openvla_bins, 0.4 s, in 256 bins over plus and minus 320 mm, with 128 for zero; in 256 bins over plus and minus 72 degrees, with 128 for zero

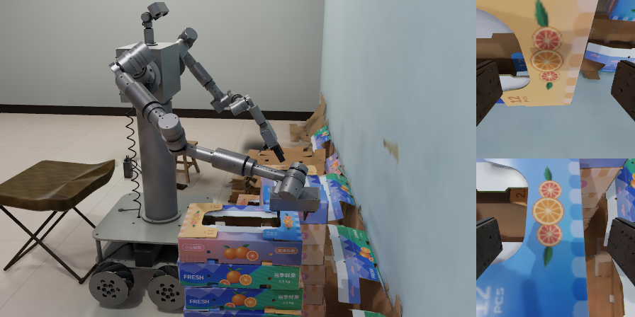R 176 187 1388, 4 53 85, 100 2 -6, 77. L 196 -13 1921, 50 82 28, 3 -34 94, 78. Camera 1261, 0 -94 -34

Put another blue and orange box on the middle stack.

done
